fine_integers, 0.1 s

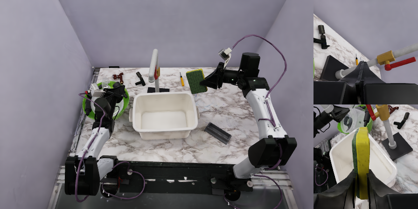R 365 -113 356, 26 95 -19, 86 -32 -40, 13. L 370 286 267, 100 -1 5, -5 -52 85, 0. Camera -162 30 974, 53 8 -85, 10 -99 -3
36482,-11331,35558,-17043,-7984,-10085,1305,37022,28633,26723,15577,8640,16232,8

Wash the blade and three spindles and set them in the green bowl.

39436,-8404,39020,-17321,-6246,-9735,0,38257,25095,30983,14149,6982,15356,0
